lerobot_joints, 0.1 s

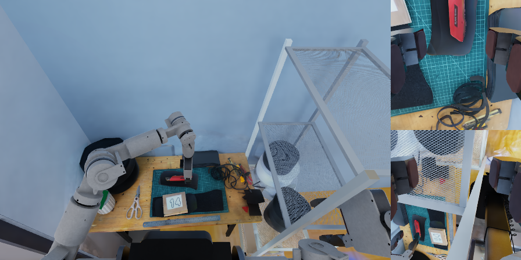R joints 125 64 78 95 -28 100 79, 172 -503 416, 27 1 -96, -96 -1 -27, 101. L joints -41 115 -151 47 -139 -84 31, 524 -8 126, 17 2 -98, 98 -5 17, 91. Camera -45 -36 1195, 64 -1 -77, -1 -100 1
{"right_j1.pos": 125.0, "right_j2.pos": 63.9, "right_j3.pos": 78.2, "right_j4.pos": 94.8, "right_j5.pos": -27.9, "right_j6.pos": 99.6, "right_j7.pos": 79.3, "right_grip.pos": 100, "left_j1.pos": -41.0, "left_j2.pos": 114.6, "left_j3.pos": -150.7, "left_j4.pos": 47.2, "left_j5.pos": -138.8, "left_j6.pos": -83.8, "left_j7.pos": 30.6, "left_grip.pos": 89}

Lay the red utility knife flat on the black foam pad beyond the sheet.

{"right_j1.pos": 124.7, "right_j2.pos": 64.0, "right_j3.pos": 78.3, "right_j4.pos": 94.6, "right_j5.pos": -27.7, "right_j6.pos": 99.5, "right_j7.pos": 79.4, "right_grip.pos": 100, "left_j1.pos": -41.9, "left_j2.pos": 114.6, "left_j3.pos": -151.1, "left_j4.pos": 46.8, "left_j5.pos": -139.2, "left_j6.pos": -84.7, "left_j7.pos": 30.9, "left_grip.pos": 90}
